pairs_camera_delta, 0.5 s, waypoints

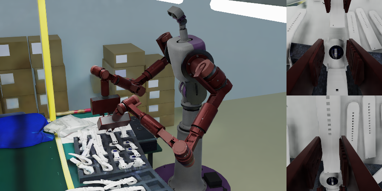R -213 156 1891, -2 91 42, 93 -14 35, 19. L -186 185 1825, -28 42 86, 92 -13 36, 25. Base. Camera 861, 0 -94 -34

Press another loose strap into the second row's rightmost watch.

R: position x=+0 y=+0 z=+0 grip=-19 | L: position x=+1 y=+6 z=+1 rotation rx=+0.0 ry=-0.3 rz=-0.1 grip=-2 | base forward=+0 left=+0 turn_left=+0.0
